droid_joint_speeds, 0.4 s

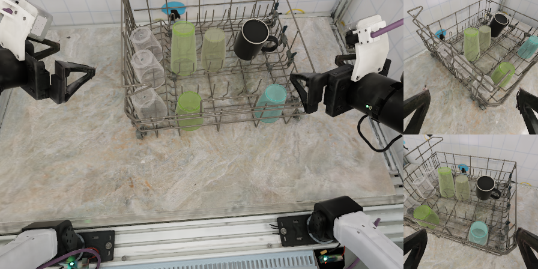R joints 10 43 64 -49 -10 -4, 239 -235 325, 83 31 -46, 34 -94 -2, 96. L joints -1 65 78 -54 36 26, 293 204 327, 61 -59 -53, -68 -73 3, 95. Camera -48 -4 686, 44 -4 -90, -8 -100 0

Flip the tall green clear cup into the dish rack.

[0.00, 0.00, 0.00, 0.00, 0.00, 0.00, 0.00, 0.31, -0.18, -0.13, -0.14, 0.34, 0.25, 0.00]
